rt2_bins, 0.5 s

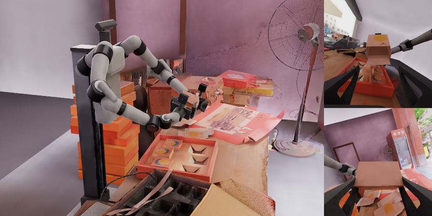R 478 -84 271, 17 92 35, 95 -6 -31, 79. L 466 66 210, 3 -95 30, -96 6 29, 88. Camera 906 -1661 824, -32 88 -34, 94 34 0

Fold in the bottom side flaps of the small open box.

0 128 128 128 128 128 128 39 129 117 132 128 128 128 0
